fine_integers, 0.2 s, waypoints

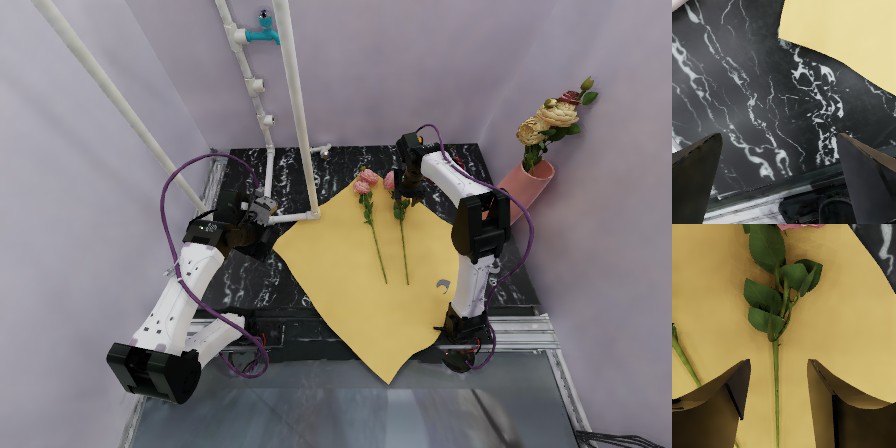R 412 -200 94, 27 -4 -96, -3 -100 3, 43. L 218 278 160, 48 -7 -87, -43 -89 -16, 86. Camera -122 25 852, 51 2 -86, 0 -100 -2
41195,-20030,9379,30771,-403,4227,4279,21824,27756,15968,-29050,7310,-7724,8620

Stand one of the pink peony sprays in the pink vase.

40940,-19753,8687,31081,-423,3280,4290,21837,27740,15978,-29052,7307,-7735,8620
